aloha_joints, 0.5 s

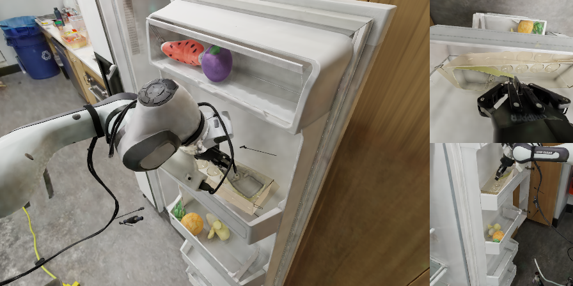R joints 5 15 -12 -83 11 125 -19, 754 -41 404, 45 6 -89, -15 99 -1, 10. Camera 438 -421 915, 47 60 -65, 77 -64 -3
[0.096, 0.265, -0.210, -1.447, 0.201, 2.181, -0.327, 0.11]

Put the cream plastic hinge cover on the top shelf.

[0.108, 0.147, -0.201, -1.573, 0.200, 2.292, -0.348, 0.00]
